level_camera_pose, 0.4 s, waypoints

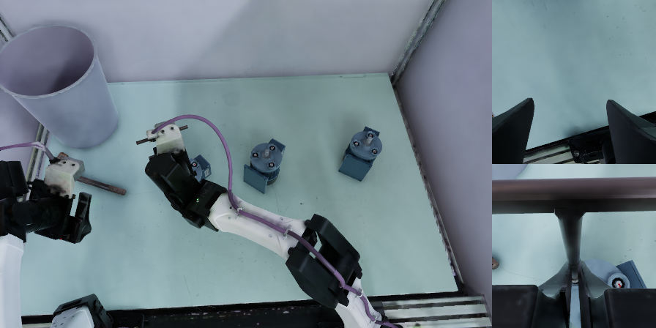R -170 761 424, -35 37 86, 93 0 37, 7. L -365 750 255, 14 87 47, 96 0 -29, 70. Camera 926, 2 88 47, 100 -2 0
R457690356465537586593500537007 L409688314514587547596500471070

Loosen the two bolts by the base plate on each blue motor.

R457691356465537586593499538000 L409687314514587547596499472070
